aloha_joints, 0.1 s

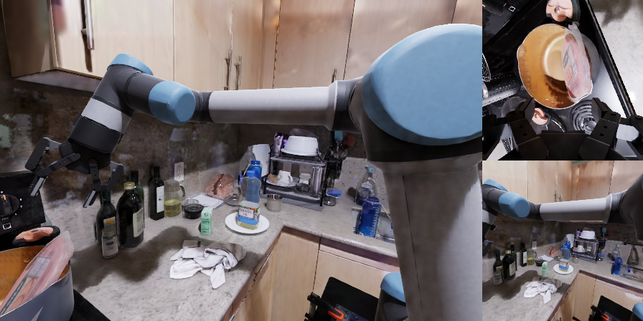R joints -165 -73 75 -106 -68 36, 588 394 333, 13 42 -90, -28 -85 -44, 70. Camera 107 490 483, 57 -81 -16, -81 -58 6
[-2.877, -1.278, 1.301, -1.854, -1.186, 0.635, 0.82]

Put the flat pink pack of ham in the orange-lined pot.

[-2.879, -1.277, 1.293, -1.851, -1.187, 0.634, 0.82]
